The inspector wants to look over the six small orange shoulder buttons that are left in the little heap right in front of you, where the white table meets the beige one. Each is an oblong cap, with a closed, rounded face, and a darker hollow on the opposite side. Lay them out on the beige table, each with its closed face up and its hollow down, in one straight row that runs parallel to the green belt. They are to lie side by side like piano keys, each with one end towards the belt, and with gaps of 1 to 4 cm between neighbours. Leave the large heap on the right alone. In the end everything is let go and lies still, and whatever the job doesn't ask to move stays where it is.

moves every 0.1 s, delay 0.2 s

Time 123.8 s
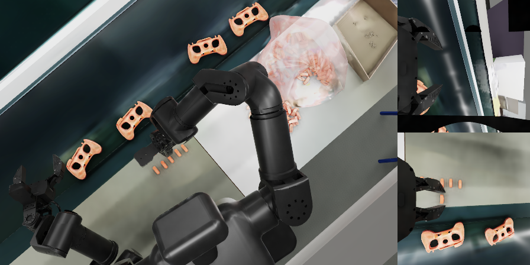C587 R459834251483597486437501578044e520707288 L357811244472560575594503533108e434803151

R497503499507499494500e480512491
R501505502508500492500e481518492
R498503495503499495481
R497501497501500499481
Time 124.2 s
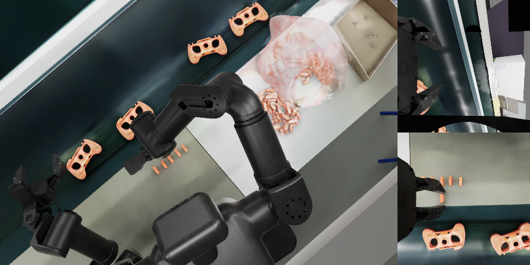C587 R459836251499600499437500578044e508709282 L357811244472560575594503533108e434803151

R499500501500500500485e503509504
R500500501500500500494e504509504
R500501499500500500495
R500501500500500500495
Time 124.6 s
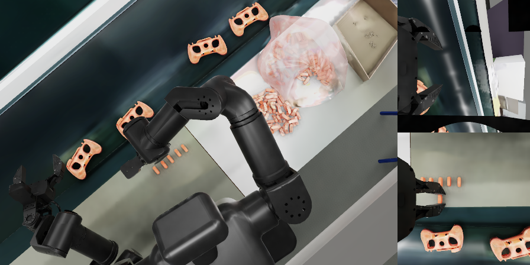C587 R458836251500600500437500578030e505712281 L357811244472560575594503533108e434803151

R500500500500500500495
R500500501500500500505
hold
R500497499498500503500
R499493498495500506500
R498489493491500510500
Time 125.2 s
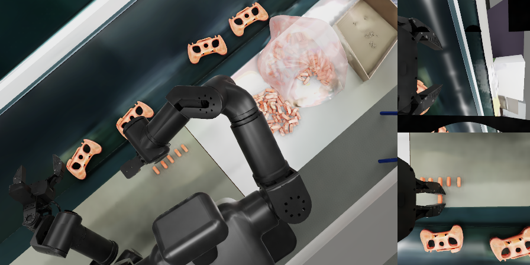C587 R458836250499600499437500578030e507713282 L357811244472560575594503533108e434803151

R496486490489500514500e548512525
R495486486488500515500e551517523
R495487479487500514500
R495491478487500514500
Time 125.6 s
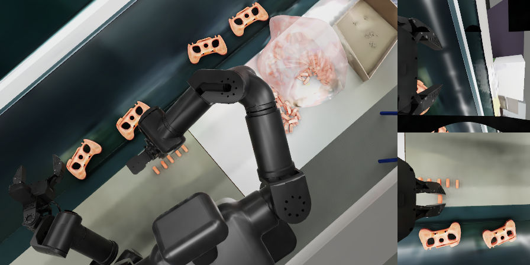C587 R456831247481597486437499577030e523716290 L357811244472560575594503533108e434803151

R495495479487500514500
R498499480487500514500
R498500479487500514500
R498501480487500513500
